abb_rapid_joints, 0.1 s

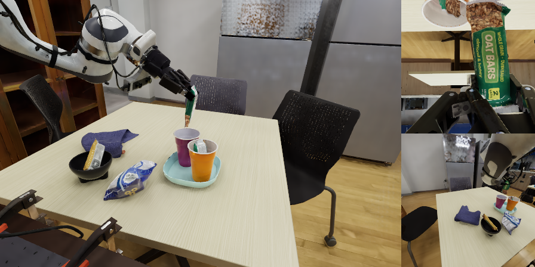R joints 73 79 -75 -114 27 136 79, 608 -115 260, 6 -82 -57, 100 7 0, 41. Camera 6 -339 436, 86 28 -43, 32 -95 4
MoveAbsJ [72.5,79.2,-75.0,-114.3,26.6,135.9,78.9], vmax, fine, tool0;
g_MoveTo 40.5;

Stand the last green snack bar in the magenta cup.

MoveAbsJ [72.3,81.7,-75.7,-110.7,25.4,131.1,82.4], vmax, fine, tool0;
g_MoveTo 1.4;
